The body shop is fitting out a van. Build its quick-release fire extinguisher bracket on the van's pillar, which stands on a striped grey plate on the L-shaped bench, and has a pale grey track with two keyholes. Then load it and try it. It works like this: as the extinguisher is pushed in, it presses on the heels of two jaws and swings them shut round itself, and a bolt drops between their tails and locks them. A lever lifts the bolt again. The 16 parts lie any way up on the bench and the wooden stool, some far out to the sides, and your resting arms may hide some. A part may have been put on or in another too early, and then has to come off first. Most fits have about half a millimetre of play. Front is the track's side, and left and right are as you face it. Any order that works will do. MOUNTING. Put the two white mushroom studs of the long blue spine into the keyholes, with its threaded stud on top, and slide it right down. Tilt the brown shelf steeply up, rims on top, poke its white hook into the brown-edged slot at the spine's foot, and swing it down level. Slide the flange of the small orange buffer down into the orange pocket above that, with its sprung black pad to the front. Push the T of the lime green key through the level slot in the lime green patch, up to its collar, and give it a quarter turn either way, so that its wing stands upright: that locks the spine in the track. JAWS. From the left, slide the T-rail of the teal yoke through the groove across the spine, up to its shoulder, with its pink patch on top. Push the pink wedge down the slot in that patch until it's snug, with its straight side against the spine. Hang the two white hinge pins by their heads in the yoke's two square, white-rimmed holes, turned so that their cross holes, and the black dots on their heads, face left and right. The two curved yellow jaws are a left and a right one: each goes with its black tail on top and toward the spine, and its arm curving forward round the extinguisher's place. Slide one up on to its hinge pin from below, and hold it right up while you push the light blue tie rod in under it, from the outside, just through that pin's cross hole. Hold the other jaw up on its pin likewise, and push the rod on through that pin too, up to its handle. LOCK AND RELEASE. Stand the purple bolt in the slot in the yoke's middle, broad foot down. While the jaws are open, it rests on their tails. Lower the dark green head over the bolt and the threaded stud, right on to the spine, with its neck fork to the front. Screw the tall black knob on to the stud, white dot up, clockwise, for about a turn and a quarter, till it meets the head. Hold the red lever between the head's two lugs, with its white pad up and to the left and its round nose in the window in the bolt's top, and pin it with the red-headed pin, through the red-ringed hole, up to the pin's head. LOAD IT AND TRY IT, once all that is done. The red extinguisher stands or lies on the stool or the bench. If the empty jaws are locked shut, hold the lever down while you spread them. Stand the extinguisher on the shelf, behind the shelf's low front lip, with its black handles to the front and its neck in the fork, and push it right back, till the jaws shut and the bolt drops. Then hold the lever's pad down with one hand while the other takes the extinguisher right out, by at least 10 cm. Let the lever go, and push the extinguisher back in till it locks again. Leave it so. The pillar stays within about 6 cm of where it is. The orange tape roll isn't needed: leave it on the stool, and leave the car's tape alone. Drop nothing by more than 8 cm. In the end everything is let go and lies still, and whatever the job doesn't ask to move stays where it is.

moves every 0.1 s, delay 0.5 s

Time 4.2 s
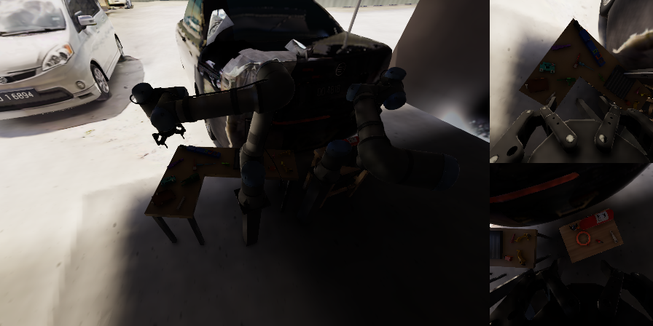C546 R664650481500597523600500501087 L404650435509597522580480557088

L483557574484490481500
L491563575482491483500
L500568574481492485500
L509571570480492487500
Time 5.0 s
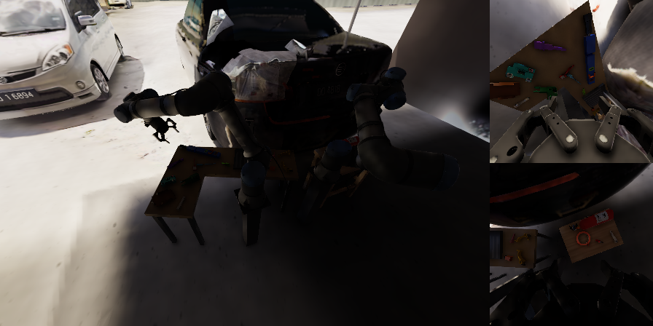C546 R664650481500597524600500501087 L385679481551586502547470583088

L523547532487498496500
L519536523490498497500
L512522514494499499500
L506510506
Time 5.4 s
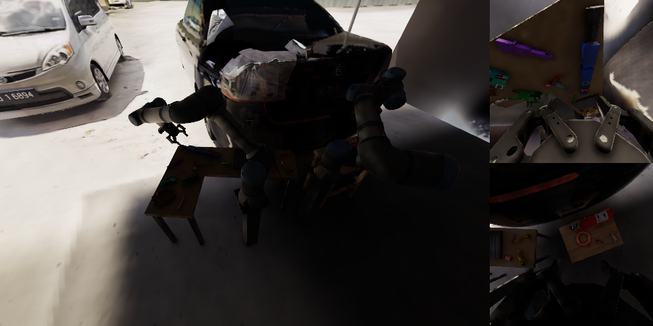C546 R664650481500597524600500501087 L392707506563576485536489593088

L502503502
hold
hold
hold
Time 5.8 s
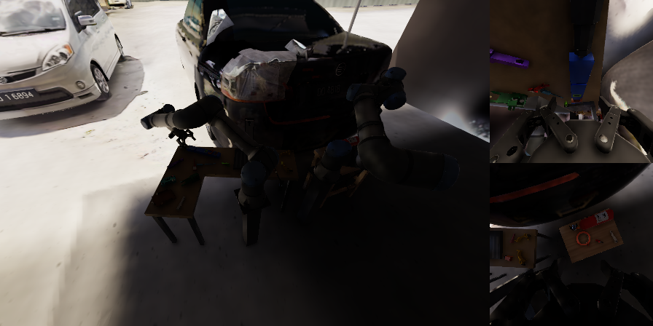C546 R664650481500597524600500501087 L398720515567571477533499594088

L505508499
L518523495
L530535490
L529530490
L515515494
L504503499
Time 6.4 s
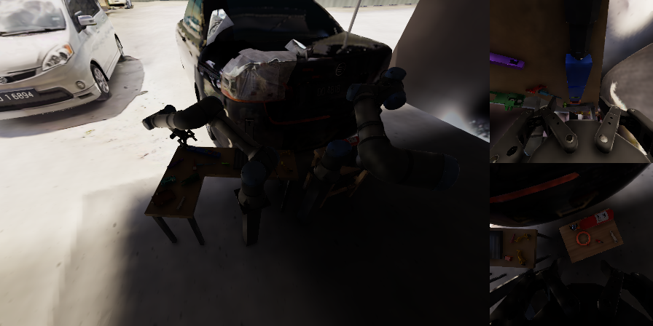C546 R664650481500597524600500501087 L399722516567571476533501594088

L499498501
L499498501
L500498500
hold
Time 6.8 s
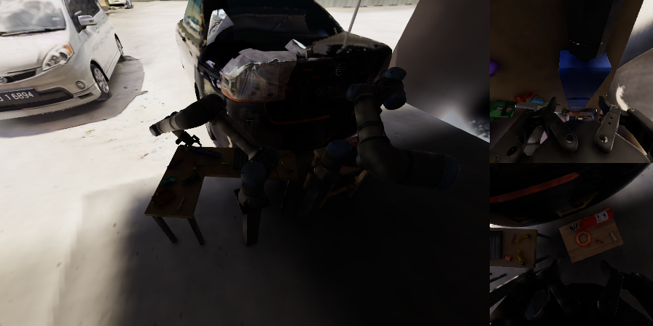C546 R664650481500597524600500501087 L408733512567570476533501594088

hold
hold
hold
L500500500500500499460
L500500500500500499460
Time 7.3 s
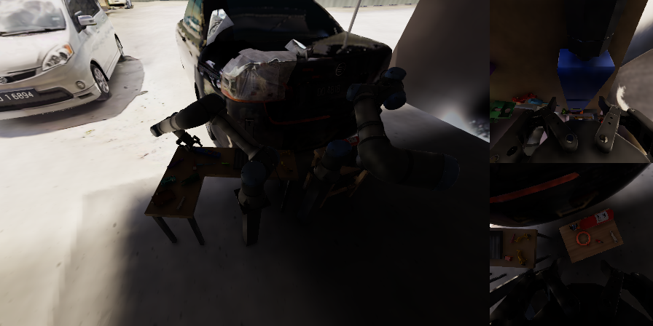C546 R664650481500597524600500501087 L409733512567571476533501594088

L500500500500500500460
L500502499500500500460
L500501499500500500460
L499499500500500500460
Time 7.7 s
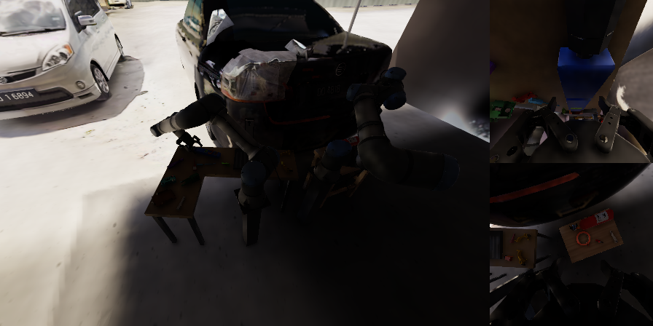C546 R664650481500597524600500501087 L409733512567571476533501594087

L500500500500499500460
L500500500500500500460
L500500500500500500460
hold
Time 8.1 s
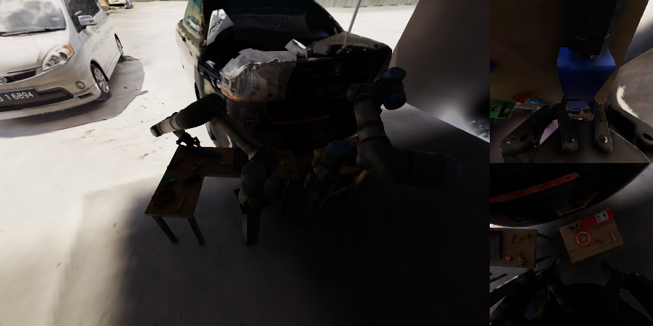C546 R664650481500597524600500501087 L409733512567570476533500594046

hold
hold
hold
L500488501
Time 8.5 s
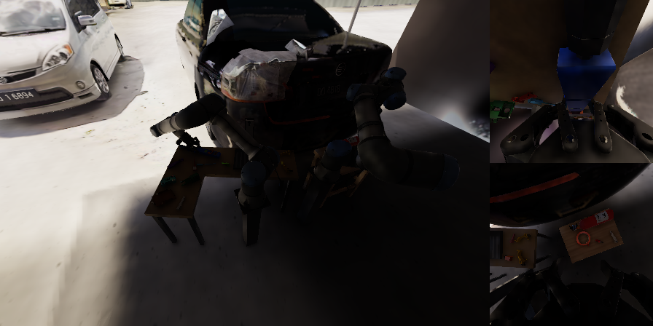C546 R664650481500597524600500501087 L409733512567570476533500594045

L500476501501499499490
L499466501
L499466500
L498478500
L499490500
hold
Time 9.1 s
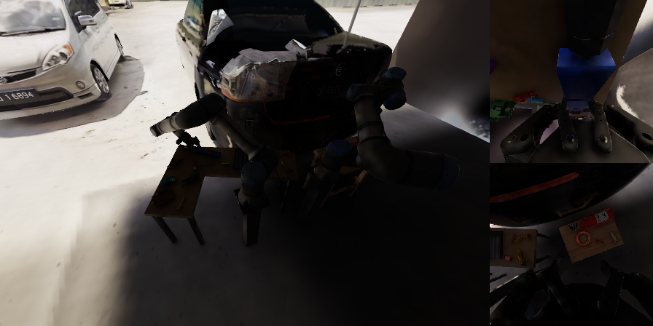C546 R664650481500597524600500501087 L409731512567570476533500594045

hold
hold
L500499500
L501496501503501502490
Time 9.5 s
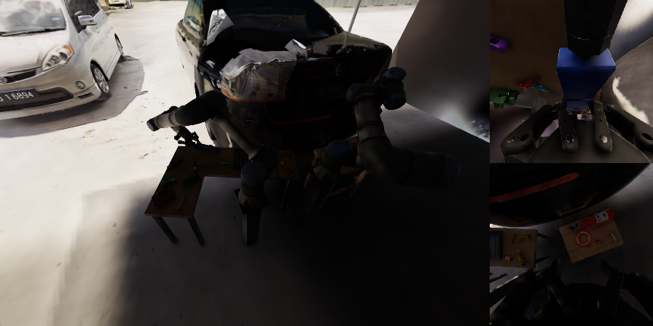C546 R664650481500597524600500501087 L409721513568570477532499595045

L503492503506502503490
L506487505510503505490
L509484507513504506490
L512480507516505507490
L515477507518506508490
L519474507520507510490
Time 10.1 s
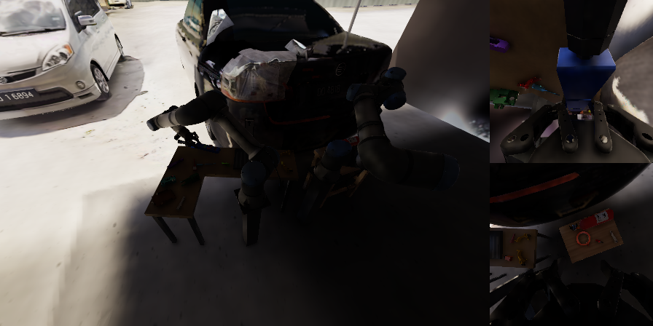C546 R664650481500597524600500501087 L409720513567571478533498594045

L523471506522509512490
L527469505523510513490
L531468502524512514490
L536468500525513515490
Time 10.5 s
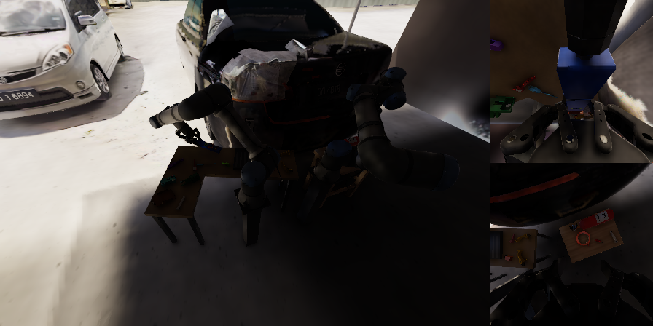C546 R664650481500597524600500501087 L412715515560579488538485591045

L541468497525514516490
L545468495525514517490
L548470492524515518490
L550472489524515520490
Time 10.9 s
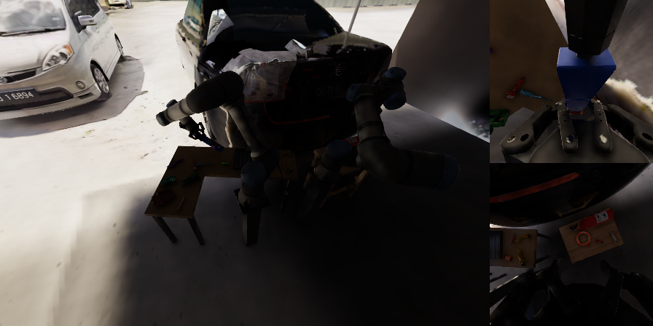C546 R664650481500597524600500501087 L421704517547588505552468579045

L552475486523516520490
L554477484522515520490
L554480483520515519490
L553484483518514519490
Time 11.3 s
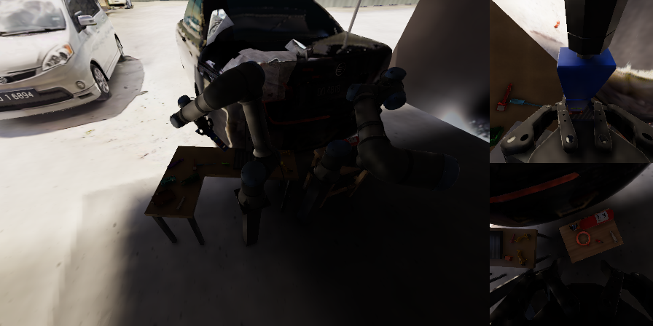C546 R664650481500597524600500501087 L438691515529591529574459554045

L550488482516514519490
L547491482515512518490
L543493483513510516490
L537495486511509513490
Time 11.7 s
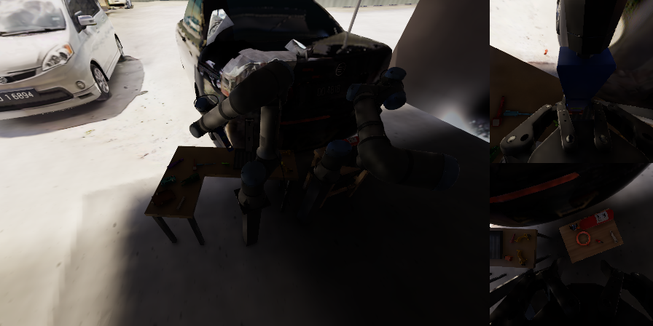C546 R664650481500597524600500501087 L455684510516586548590467530045

L530497488508508511490
L522498491506506508490
L514499494504503505490
L506499498502501502490
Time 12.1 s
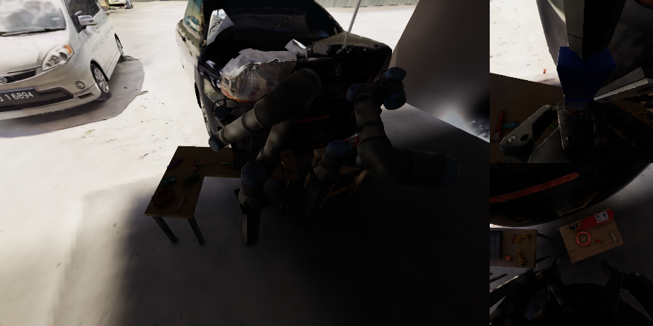C546 R664650481500597524600500501087 L473680504505578563598485510045

hold
hold
hold
hold
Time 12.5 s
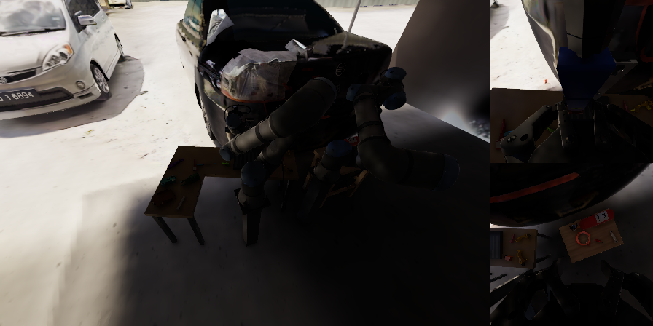C546 R664650481500597524600500501087 L483678500502571570600498500045

L500502503
L501507507
L502510509501501501490
L502507506
L501503502
hold
